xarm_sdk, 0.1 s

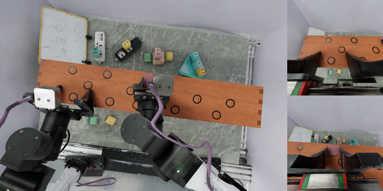R 377 -16 389, 95 -1 -32, -2 -100 -2, 44. L 343 215 387, 93 -9 -35, -10 -100 0, 91. Camera 298 8 853, 7 -1 -100, 2 -100 1
right.set_servo_cartesian([376.9, -16.0, 389.2, -176.5, -71.2, -4.5])
right.set_gripper_position(402)
left.set_servo_cartesian([343.0, 215.4, 387.2, 179.9, -69.6, -5.4])
left.set_gripper_position(843)

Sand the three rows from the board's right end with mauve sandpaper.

right.set_servo_cartesian([371.4, 6.9, 360.4, -179.4, -66.5, 3.9])
right.set_gripper_position(267)
left.set_servo_cartesian([333.8, 218.1, 359.0, 182.8, -64.6, -8.3])
left.set_gripper_position(847)
